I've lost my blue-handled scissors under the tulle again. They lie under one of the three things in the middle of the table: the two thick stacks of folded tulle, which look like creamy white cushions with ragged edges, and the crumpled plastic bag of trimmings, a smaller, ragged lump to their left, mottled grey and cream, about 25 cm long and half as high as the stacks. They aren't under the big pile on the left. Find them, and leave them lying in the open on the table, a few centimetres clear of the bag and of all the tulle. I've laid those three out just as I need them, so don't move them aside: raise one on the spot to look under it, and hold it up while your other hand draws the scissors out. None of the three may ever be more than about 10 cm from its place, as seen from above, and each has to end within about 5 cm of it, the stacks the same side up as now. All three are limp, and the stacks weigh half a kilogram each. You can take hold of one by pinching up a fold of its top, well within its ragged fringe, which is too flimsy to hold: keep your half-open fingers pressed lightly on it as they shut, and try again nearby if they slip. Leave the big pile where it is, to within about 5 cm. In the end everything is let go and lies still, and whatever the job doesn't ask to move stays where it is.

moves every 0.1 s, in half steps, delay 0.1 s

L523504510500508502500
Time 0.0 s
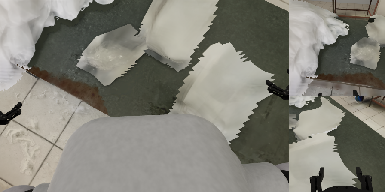C578 R603676303462556573589500546071e585652188 L396678284526558577595498469070e432648173

L546510522498518502500
Re522474482 L579514536498530504491e450472496
Re528464476 L599516544498538504491e432466501
R482512495496490496500 L611522541494542504488
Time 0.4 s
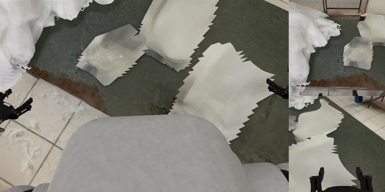C578 R604676303462556574589499546071e587650187 L409681291538560571588500453063e426647174

R468512499498484494500 L611522545496540504493
R450514502499476490492e547458488 L611520547498540506490
R440516501497468488492e561448491 L611518545498542504493e417486558
R432522499495464488489 L611518537498540504490e419484566
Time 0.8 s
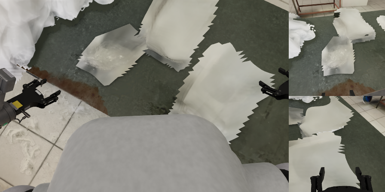C578 R594680303454561564578493563063e594645186 L434685300556563554570500428051e412645184

R432520501497466488493 L612526527496540506493
R430518500497466490491e561458515 L615528521498538502491
R430518500497466490494e569452521 L613528519500536502494
R430522498495464488492 L614530509500532502491
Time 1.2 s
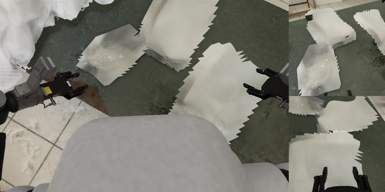C578 R582683303447566552562489577053e603640190 L454691304565565539551500414042e403646196

R430522498497464488494 L614528501500532500494
R430518502497466490491 L615530493500530498492
R428516502497466490494e562464559 L615530489500528498494
R428516502499464490492e565458567 L614530481500526496492e520530550
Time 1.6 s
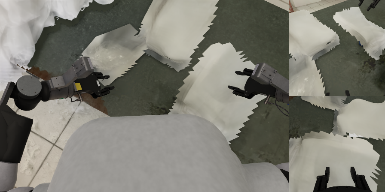C578 R570687303443574537541486590043e614635199 L477697302572565525533500405032e404651208

R426520496497464490494 L612530475500526496495e524530546
R428520498497466490491 L610534473500524496493
R428518500497466490494 L614532473500524494495
R440516499497472492494 L613532471500524496493
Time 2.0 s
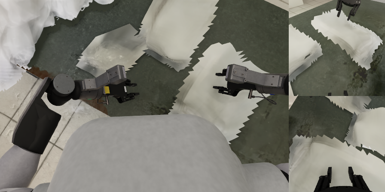C578 R557691303443579521515486598034e623629213 L499704297577563512516499401025e410658216

R452512500496478494500 L611532471502524496495
R470506500498490498500 L592526475502520496495
R486502499 L572520482500516498500
R492502495 L537510493500508498500
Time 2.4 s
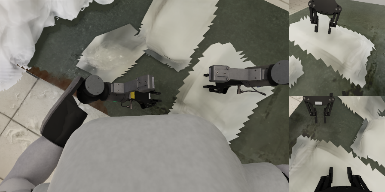C578 R552693303445582515505485599031e627627224 L518710292579562501502500400019e418663222

R494504494 L512502499
R492504493
R492504493
R494502494
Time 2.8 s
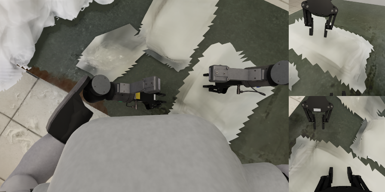C578 R551693303444582515506486599031e627626224 L519710291579561501501500400019e420664224

R498500496
R498500498
hold
hold
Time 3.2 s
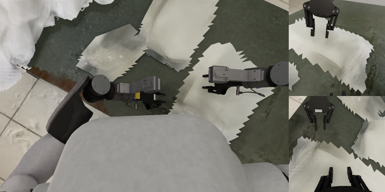C578 R551693303444581515506486599031e627626224 L519710292579561501501500400019e420664224

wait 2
R502514500490500501500
R504526498478500502500
R508526505486500499500
R505516510
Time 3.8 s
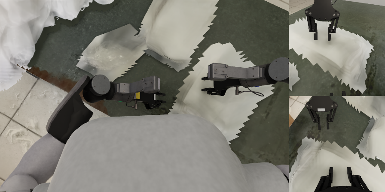C578 R551697302443582506506496600031e627627228 L519710292579561501501500400019e420664224

R502516506
R502518504
R502510504
hold
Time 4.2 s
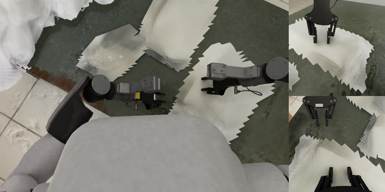C578 R551700302443582507506496600031e627627229 L519710292579561501501500400019e420664224

hold
hold
hold
hold
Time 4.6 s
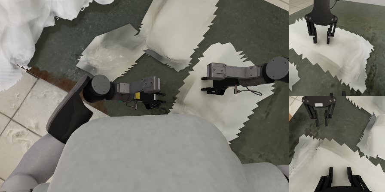C578 R551700302443582507506496600031e627627229 L519710292579561501501500400019e420664224

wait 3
R500488500
R500478500
R500490498
R500508498
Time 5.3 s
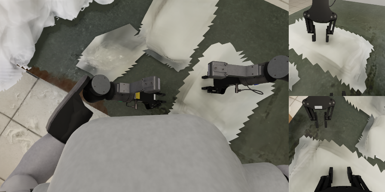C578 R551697303443582507506495600031e627627229 L519710292579561501501500400019e420664224

R500518498
R500520500
R500514500494500502495
R498506500488500501495
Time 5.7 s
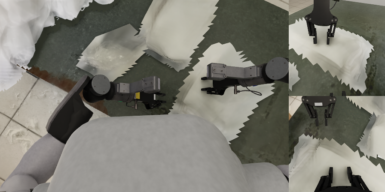C578 R551700302443582506505497600030e626628230 L519710292579561501501500400019e420664224

R500506502484502501493e500500530
R500506502484502501494e499498532
R504506502484500499492
R504506500484500499493
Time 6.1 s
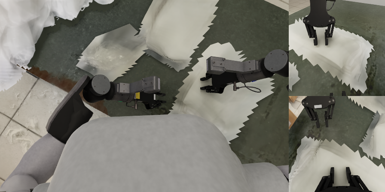C578 R551701302442582497506508600023e626630235 L519710292579561501501500400019e420664224

R500506500486500501492
R500504500486500501495e498496530
R500504500484500499494e499490532
R504504500484500497500
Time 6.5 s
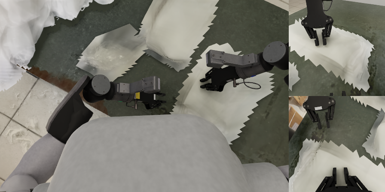C578 R550701302441580488505518598015e624631240 L519710292579561501501500400019e420664224

R504504502486500499494
R502506502486502501494
R502506502492502499486e502484522
R502504500496502498486e511472517
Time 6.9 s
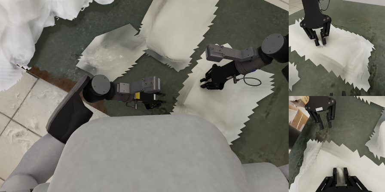C578 R550701303441578482505527596014e624631244 L519710292579561501501500400019e420664224

R508502497498500496487
R506504498
R504504498
R504504498
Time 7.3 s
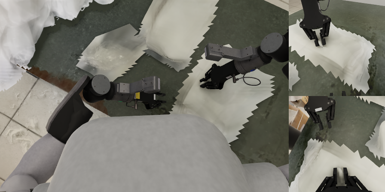C578 R550701303441579481505527596013e624629246 L519710292579561501501500400019e420664224

R504502498
R504502498
hold
hold
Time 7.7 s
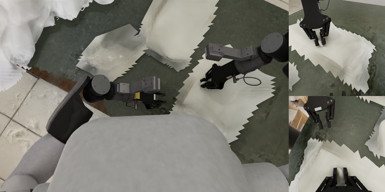C578 R551701303442579482506527596013e625628245 L519710292579561501501500400019e420664224

hold
R504482498510488505490
R508464497521478508490
R514450495527478510490
R517448491527480512490
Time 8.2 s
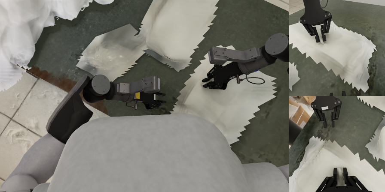C578 R552696302440578484494515599012e627622243 L519710292579561501501500400019e420664224

R525454484525484516490
R529454482525488520490e525374484
R538462475523494520490e514350497
R543464469523496520490
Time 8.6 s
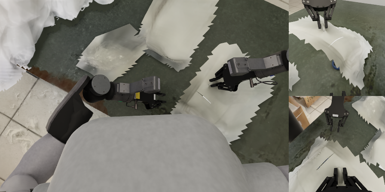C578 R557688299430571494485494599011e631602240 L519710292579561501501500400019e420664224

R543466465521496520490
R541466465518496522490
R532472476515498517490
R525478484513500513490
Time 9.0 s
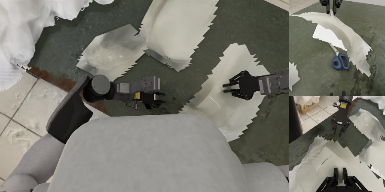C578 R565682293420560501485478596010e630584241 L519710292579561501501500400019e420664224

R510484495507500509490
R502490502
R495492508
R493492508
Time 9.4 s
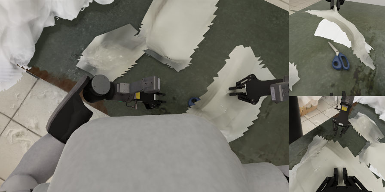C578 R567681291419558502485476596010e629581241 L519710292579561501501500400019e420664224

R493492508
R494492506
R496494504
R496496504
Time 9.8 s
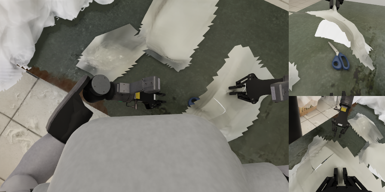C578 R567680292418558503486475596010e630581240 L519710292579561501501500400019e420664224

R498498502
hold
hold
hold
R504494496500500502490 L517504493
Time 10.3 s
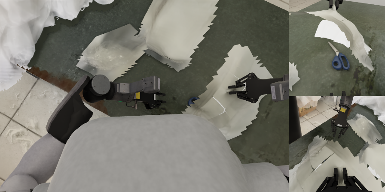C578 R566679292418557503486475596010e629581240 L519710292579561501501500400019e421664224

R509490491500500504490 L533510489
R517490489498500504490 L554516478498502498500
R519490489498500504490 L566522473498502496500
R519492489498500504490 L573522470
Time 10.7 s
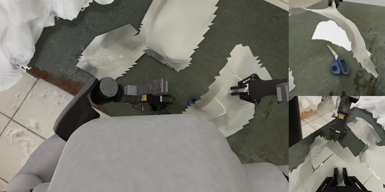C578 R568677291416554502486474596010e629580240 L528713289580560501501501400019e425666224

R519492487496500504490 L575522468498502496500
R513498493e503504488 L577522468498502494500
R506502496e503508484 L575522468
R504502502 L573522468498502496500
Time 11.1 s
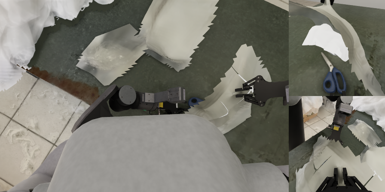C578 R569676289415552501487476596010e629580240 L543717284582558501500501400019e434669223

R504502500 L573522470
R504502500 L550526480
R504502500 L527526486498502498500
R502502500 L510528495
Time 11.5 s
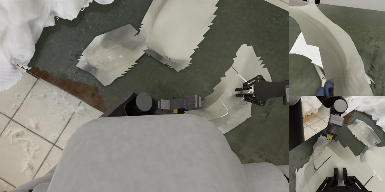C578 R570676289415552501487476596010e630580239 L553721280583556499499500400019e441670223

R502502498 L506526498
Re503508488 L504514498500500500491
Re503510486 L502506498500500500491
L504502498500500500484
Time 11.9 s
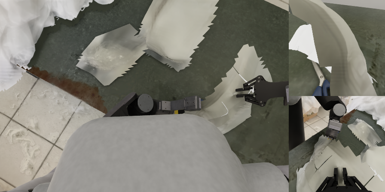C578 R570676289415553501487476596010e630581238 L554724280583556499499500400011e442671224

L504504498500500500489
L502502498500500500493
L500502498500500500494
L500502498500500500494
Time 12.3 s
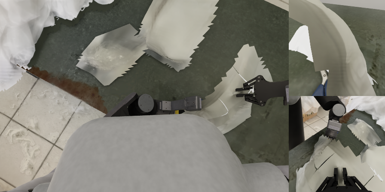C578 R570676289415553502487476596010e630581237 L554724280583555499500500400007e442671224

hold
hold
hold
hold
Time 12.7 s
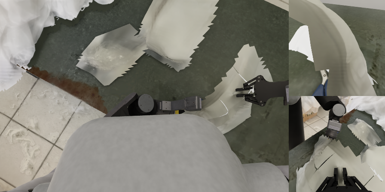C578 R570676289415553501487476596010e630582237 L554724280583555500500500400007e441670223

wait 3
L482500501
L466498501
L441496507500496502494
L429494510
L421490512502494500494
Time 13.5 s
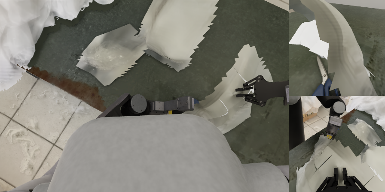C578 R570676289415553501487476596010e630582237 L543724281583556501501499400007e434669220

L421488512502492500494
L417490512502486500494
L413490511502480498494
Re503508490 L409492509500472498494
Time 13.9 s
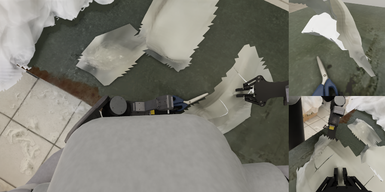C578 R570676289415553501487476596010e630582237 L528723283582556509510500401007e426665213

Re503510488 L407492507500466500494
R489506511500500496490 L409492505500462500494e475464414
R480514519501500490490 L411494503500462500494e485462415
R466524525497500484490 L409494503500462498494
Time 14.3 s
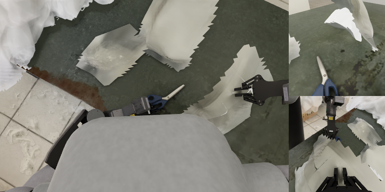C578 R568678291417556502486477596010e631585236 L509723284577556530536500407007e419659199

R455528533493500481491 L409494505500462500494
R447528536489498481491 L434506503500474500494
R447530536488498479491 L460514499500488500494
R449530534486498479491 L480510502
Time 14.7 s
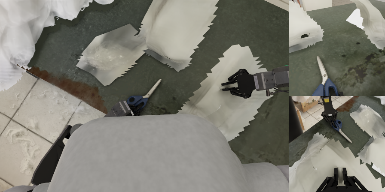C578 R561686297428569497484488598010e631595239 L496724284571556543552500415007e417654189

R451530532485498481491 L492502503
R457528531487498485491 L496500504
R464528527489498487491 L496500504
R470528524489498487491 L496500504
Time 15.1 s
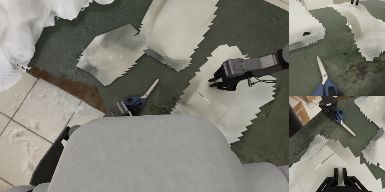C578 R554694302439578487482502598010e630613244 L496724285571556543552500415007e417653189

R473528518491500489491 L496500504
R475528516491500489491
R479530510489498489491
R485516509494498494491
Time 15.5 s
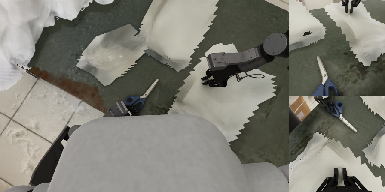C578 R551700304445582482483509598010e627622248 L495724285571556544553500415007e417653189

R490504505
hold
hold
hold
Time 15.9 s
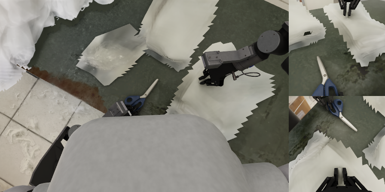C578 R550701305446582482483510598010e625624250 L495724285570556544553500415007e417653189

hold
hold
hold
hold
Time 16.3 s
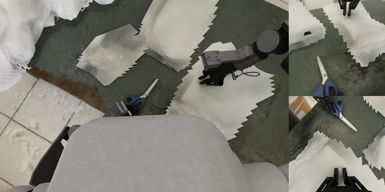C578 R549700305446582482482510598009e625624251 L495724285570556544553500415007e417653189

hold
R500500500500500500514 L500500500500500500514
R500498500500500500507
R502498500500500500519 L502498500500500500508
R502498500500500500513 L502496498
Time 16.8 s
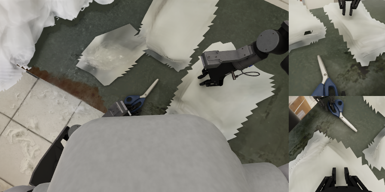C578 R549700305446582482482510598021e625624251 L495725285570556544553500415018e417653189

R500486500500500500510 L502484500
R500474500e508474505 L502472498
R506452504e512464503 L500452496
R515438507 L496438494
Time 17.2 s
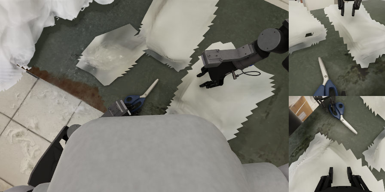C578 R549694305446582481482511598030e627620251 L494718285570557544553500415018e414649186

R533426515 L477424484
R549420520 L462418473
R548432522 L462434471
R539448519 L472448476
